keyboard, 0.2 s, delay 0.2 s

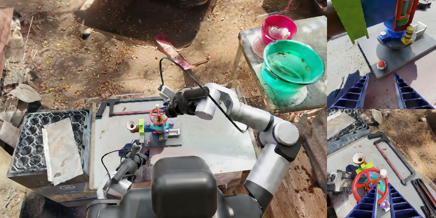R -14 872 443, -63 71 32, 46 1 89, 21. L -123 1153 332, 39 50 77, 89 0 -45, 49. Camera 1204, -1 90 44, 100 2 0

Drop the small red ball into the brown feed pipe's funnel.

R> a2 f3 w2 x1
